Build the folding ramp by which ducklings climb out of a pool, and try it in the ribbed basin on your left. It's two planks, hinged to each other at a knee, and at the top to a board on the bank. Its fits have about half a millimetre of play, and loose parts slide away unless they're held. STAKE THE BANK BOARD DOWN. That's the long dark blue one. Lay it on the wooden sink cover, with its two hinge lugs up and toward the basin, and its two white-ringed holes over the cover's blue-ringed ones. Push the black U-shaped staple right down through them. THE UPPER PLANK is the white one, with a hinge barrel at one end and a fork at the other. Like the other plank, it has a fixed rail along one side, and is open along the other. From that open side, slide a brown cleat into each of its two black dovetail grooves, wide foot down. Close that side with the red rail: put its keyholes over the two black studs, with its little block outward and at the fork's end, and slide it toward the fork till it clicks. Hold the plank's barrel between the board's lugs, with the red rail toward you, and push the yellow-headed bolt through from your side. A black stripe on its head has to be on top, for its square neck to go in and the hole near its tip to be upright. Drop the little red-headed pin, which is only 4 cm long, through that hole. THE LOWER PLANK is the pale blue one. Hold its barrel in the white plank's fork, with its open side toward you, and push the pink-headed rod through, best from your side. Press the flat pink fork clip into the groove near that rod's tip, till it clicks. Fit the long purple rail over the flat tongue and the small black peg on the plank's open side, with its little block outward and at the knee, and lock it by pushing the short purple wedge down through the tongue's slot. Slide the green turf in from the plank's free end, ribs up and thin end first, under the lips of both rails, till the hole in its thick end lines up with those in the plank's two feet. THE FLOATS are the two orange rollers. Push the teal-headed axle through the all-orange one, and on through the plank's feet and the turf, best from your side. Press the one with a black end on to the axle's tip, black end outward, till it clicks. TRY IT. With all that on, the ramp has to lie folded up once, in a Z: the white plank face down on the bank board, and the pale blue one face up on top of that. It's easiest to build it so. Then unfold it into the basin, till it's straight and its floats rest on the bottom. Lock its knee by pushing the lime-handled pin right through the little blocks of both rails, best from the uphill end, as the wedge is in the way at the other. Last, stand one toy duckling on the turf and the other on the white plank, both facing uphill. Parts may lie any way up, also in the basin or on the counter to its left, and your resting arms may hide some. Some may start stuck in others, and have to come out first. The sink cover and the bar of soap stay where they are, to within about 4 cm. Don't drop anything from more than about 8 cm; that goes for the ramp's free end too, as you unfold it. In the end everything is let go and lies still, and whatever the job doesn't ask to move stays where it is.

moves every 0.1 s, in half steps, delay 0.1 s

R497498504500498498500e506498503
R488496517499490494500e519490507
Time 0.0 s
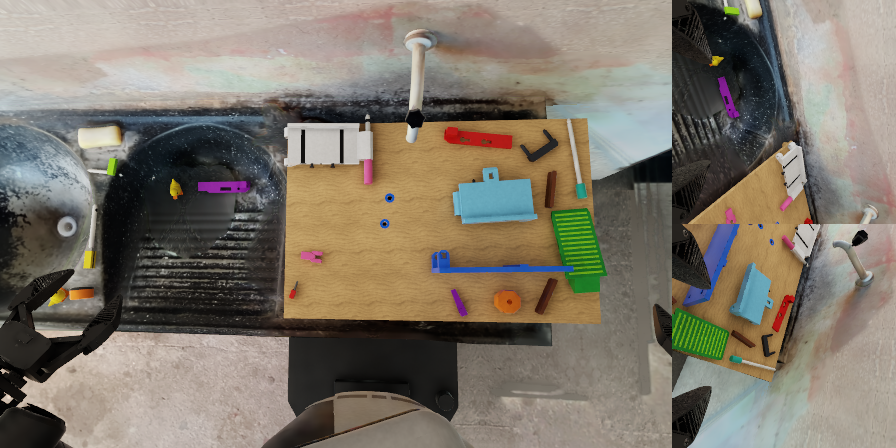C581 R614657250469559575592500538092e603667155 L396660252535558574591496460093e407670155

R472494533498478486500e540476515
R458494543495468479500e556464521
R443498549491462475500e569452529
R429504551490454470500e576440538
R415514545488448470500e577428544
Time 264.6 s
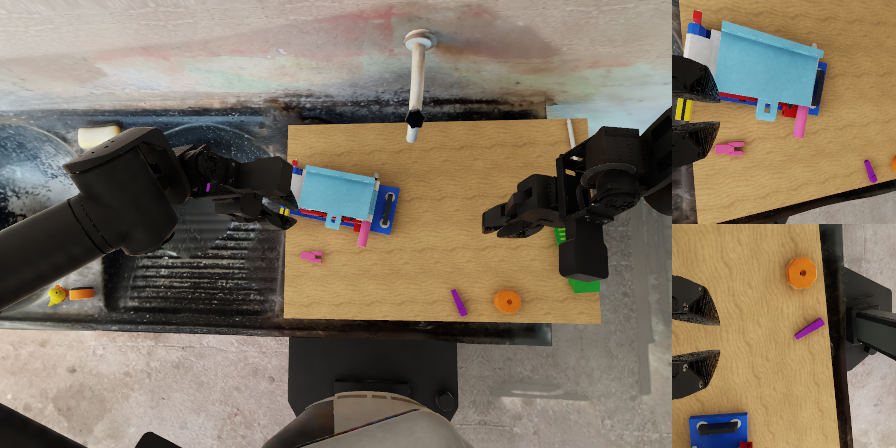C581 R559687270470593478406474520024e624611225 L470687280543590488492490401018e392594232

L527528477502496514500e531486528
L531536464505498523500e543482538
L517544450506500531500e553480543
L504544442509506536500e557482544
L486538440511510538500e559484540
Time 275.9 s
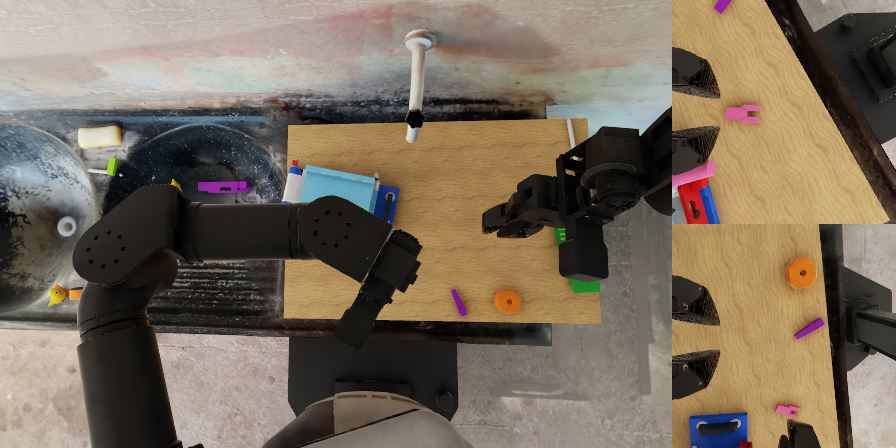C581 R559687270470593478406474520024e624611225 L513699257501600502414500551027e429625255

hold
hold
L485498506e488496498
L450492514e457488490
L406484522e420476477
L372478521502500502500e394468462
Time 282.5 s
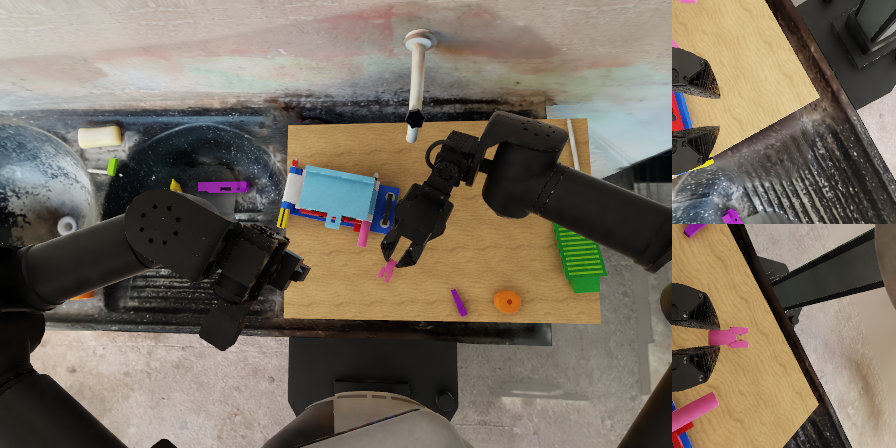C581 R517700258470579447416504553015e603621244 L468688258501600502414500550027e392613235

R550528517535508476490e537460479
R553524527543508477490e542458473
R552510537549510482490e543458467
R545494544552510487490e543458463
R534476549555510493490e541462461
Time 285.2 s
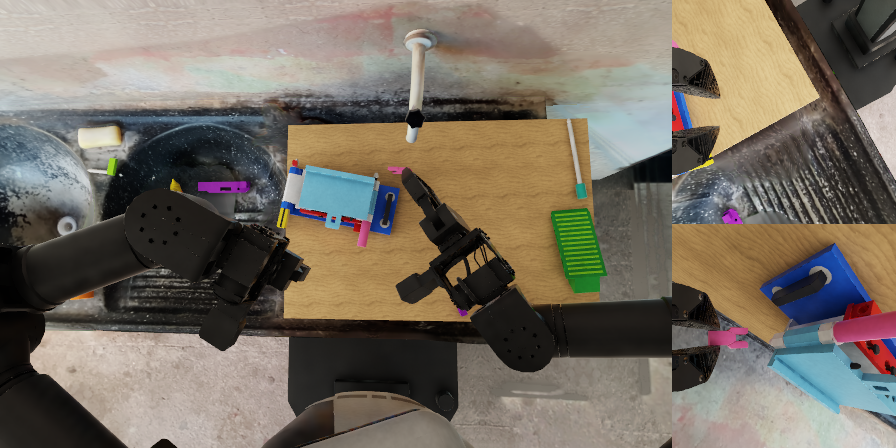C581 R521693300458541581448416516015e617630229 L468688258501600502414500550027e392613235

R487506478513496508490e495530491
R496508487e499512496
R498504498
hold
hold
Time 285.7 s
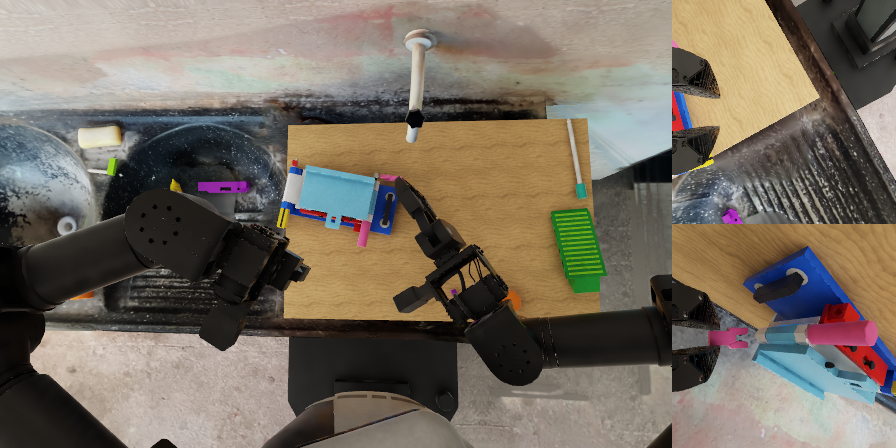C581 R519694298456535583450414510015e616636228 L468688258501600502414500550027e392613235

hold
R498504500
R496504499498498502490
R496502499
R498502500
R494504499
R494504497500498500490
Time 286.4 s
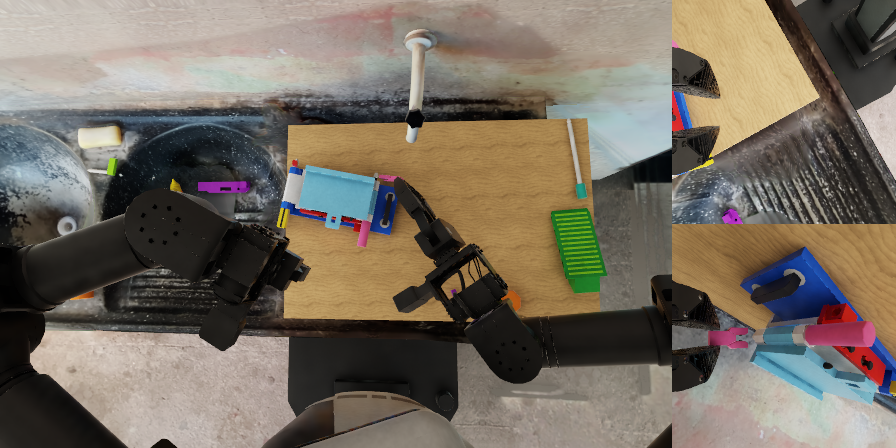C581 R518695298455535582451414510015e616636228 L468688258501600502414500550027e392613235

R496502499
R496504499498498502490
R494506497
R498504498500498500490
R496504497500496500490
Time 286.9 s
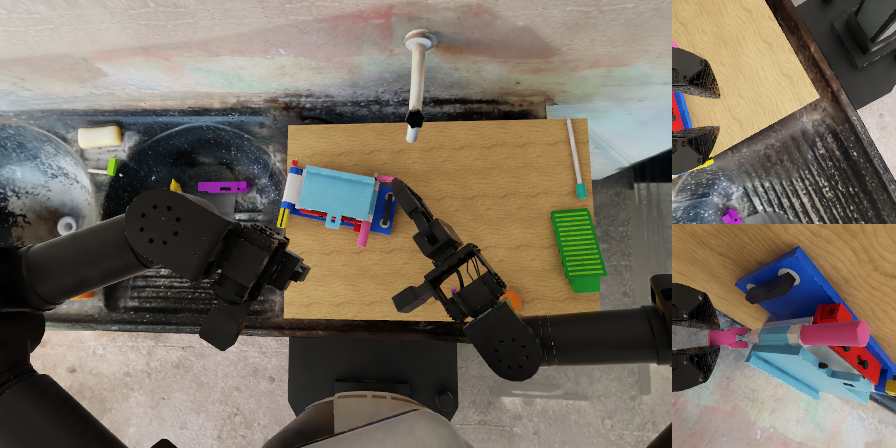C581 R517695297454535581451413510015e616636228 L468688258501600502414500550027e392613235

R496506497
R498504502
R496502501
R494504499
R494504499
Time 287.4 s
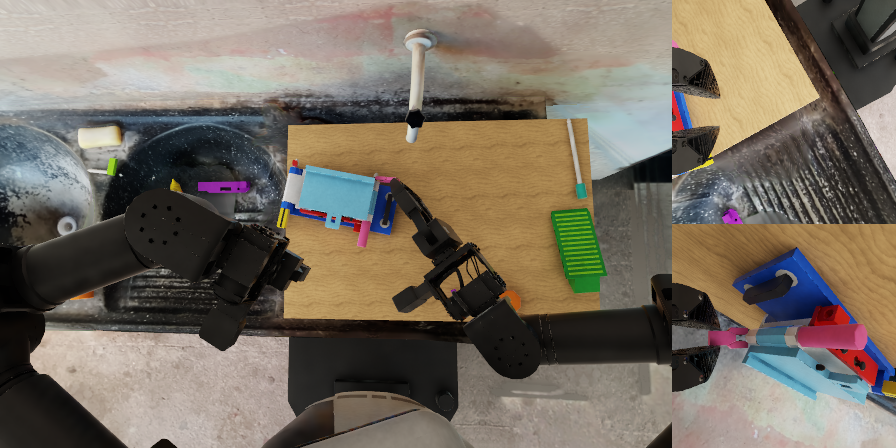C581 R517696297453535581451413509015e616636228 L468688258501600502414500550027e392613235

R494504499
R496504501
R498504502
R496504501
R496502501
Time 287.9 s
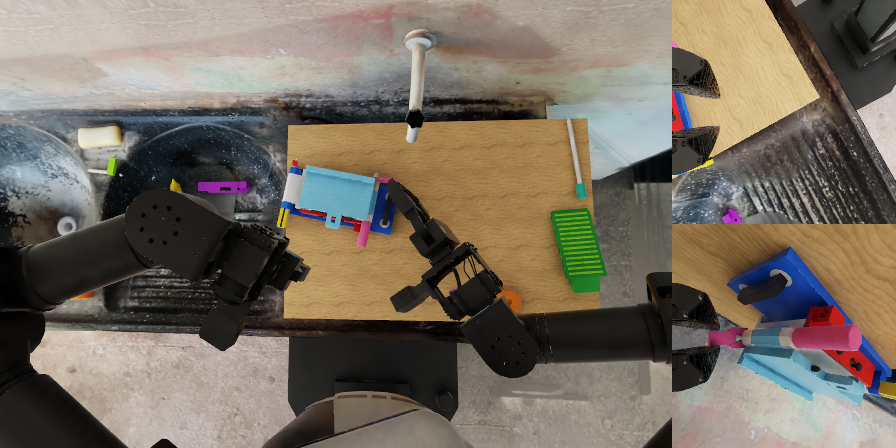C581 R516697297452535580451413509015e615637229 L468688258501600502414500550027e392613235

R496504501
R496504501
R498504500
R498502500
R496502501
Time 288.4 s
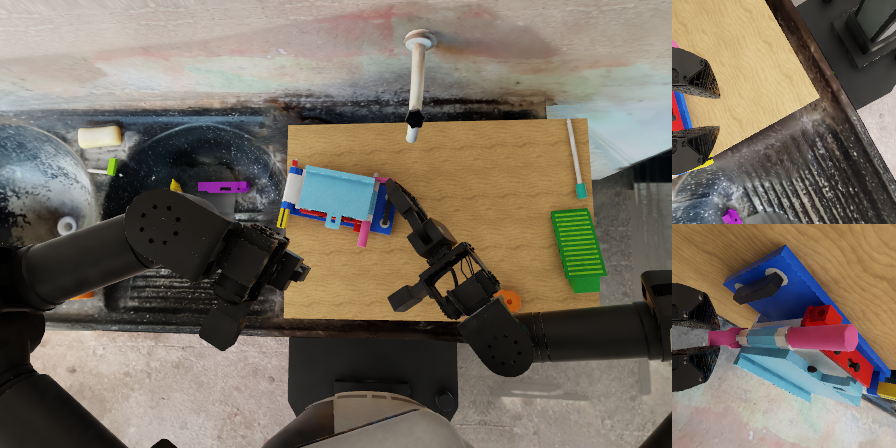C581 R515697298452535580451413509015e614637229 L468688258501600502414500550027e392613235

R494504501
R496504501
R494504501
R494504499
R494504499
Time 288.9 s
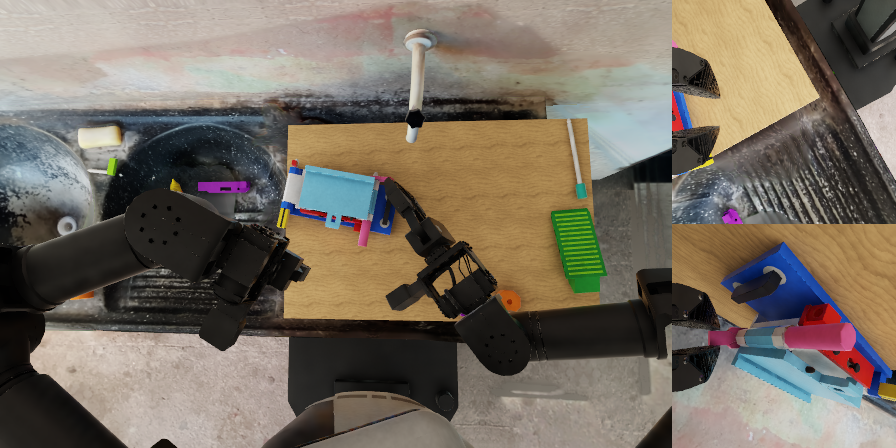C581 R514698298453535581451413509015e613638230 L468688258501600502414500550027e392613235

R494504499
R492504499
R494506499
R496504499
R496504499
